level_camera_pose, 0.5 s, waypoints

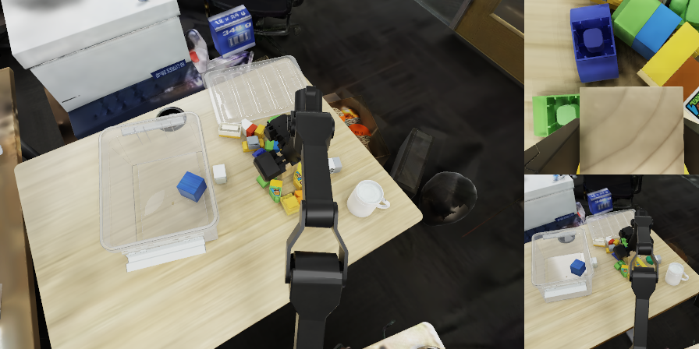R 57 675 404, -20 93 30, 84 0 55, 48. Camera 749, 0 88 47, 100 0 0
R514669351480593530584500555048

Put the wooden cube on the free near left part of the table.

R505659326494599508579500561042
